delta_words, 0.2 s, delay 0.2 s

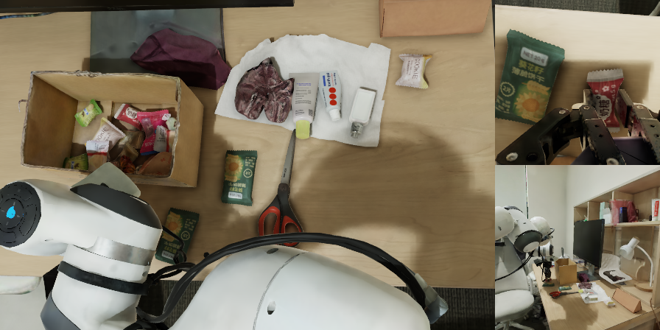R -327 854 44, 0 100 0, -100 0 -4, 28. Camera 868, -15 97 17, 99 15 0

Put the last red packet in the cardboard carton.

R left 1 up 59 away 6 tipaway 2 tipleft 1 open 1
